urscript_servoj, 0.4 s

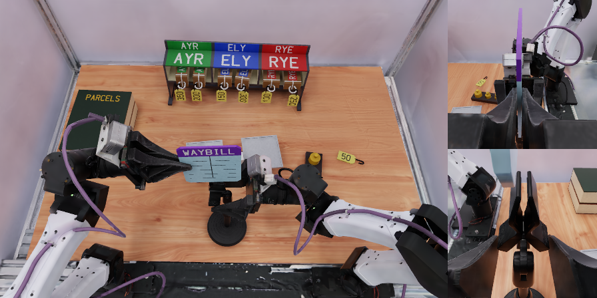R joints 49 74 25 56 -41 6, 145 38 222, -2 100 8, 100 2 -1, 55. L joints -15 44 39 40 70 -33, 139 98 391, 2 -98 20, -100 -3 -1, 4. Camera -164 16 965, 50 1 -86, 2 -100 0
servoj([0.8611, 1.2936, 0.4334, 0.9773, -0.7237, 0.1096]) # right
rq_move(101) # right
servoj([-0.2684, 0.7594, 0.6724, 0.6902, 1.2294, -0.5685]) # left
rq_move(245) # left

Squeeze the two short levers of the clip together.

servoj([0.8611, 1.2949, 0.4334, 0.9794, -0.7237, 0.1096]) # right
rq_move(129) # right
servoj([-0.2684, 0.7596, 0.6718, 0.6901, 1.2247, -0.5685]) # left
rq_move(255) # left
